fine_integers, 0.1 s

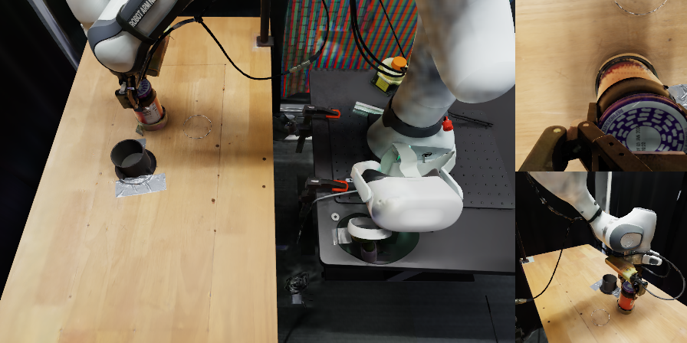R 657 -38 92, -2 -2 -100, 0 100 -2, 72. Camera 326 498 761, 3 -46 -89, -100 -8 1
65734,-3816,9154,-18,-31211,277,7175

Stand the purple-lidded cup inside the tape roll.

65658,-3345,7959,-8,-31409,-26,3255
